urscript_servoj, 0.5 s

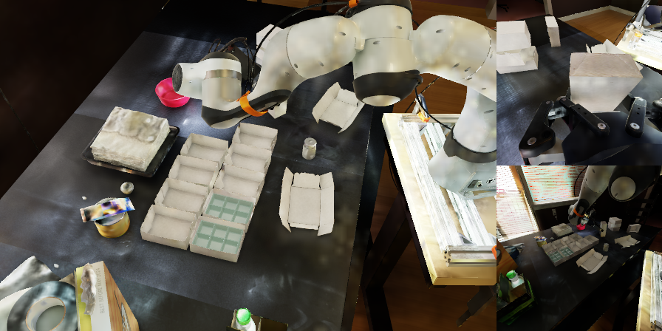R joints 16 64 -41 -78 -6 89 -49, 495 -266 104, -74 -44 -51, -52 85 3, 84. Camera 580 717 916, -1 -65 -76, -100 1 0
servoj([0.2876, 1.1142, -0.7075, -1.3546, -0.1012, 1.5547, -0.8545])
rq_move(12)

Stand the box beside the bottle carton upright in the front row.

servoj([0.2594, 1.2239, -0.6794, -1.2493, -0.0833, 1.5575, -0.8074])
rq_move(129)
